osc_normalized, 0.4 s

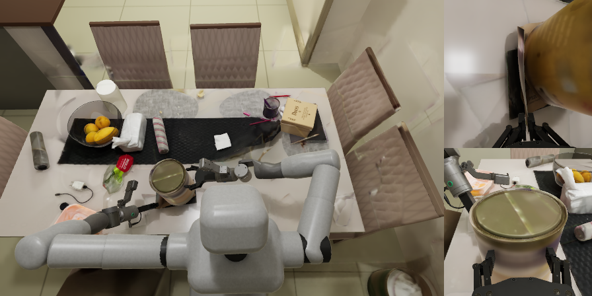R 329 178 190, 7 95 -32, 100 -6 5, 72. L 255 345 39, 42 -47 -78, 0 -85 52, 4. Camera -87 35 1220, 48 -1 -88, -2 -100 0

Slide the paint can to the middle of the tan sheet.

[0.008, -0.035, -0.028, 0.054, 0.008, -0.004, -0.99, 0.001, -0.002, 0.002, -0.003, -0.002, -0.002, 1.00]
